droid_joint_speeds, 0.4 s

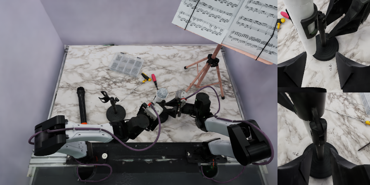R joints 16 73 12 44 -56 -16, 228 -100 107, 30 94 -16, 95 -30 2, 36. L joints -77 76 36 17 -32 -7, 175 -34 150, 70 -63 -33, -69 -71 -10, 58. Camera -169 47 963, 50 -1 -87, -1 -100 0

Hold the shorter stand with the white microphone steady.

[0.11, 0.19, 0.04, 0.13, 0.07, 0.04, 0.62, 0.81, -0.27, 0.38, -0.47, 1.41, 0.40, 0.18]
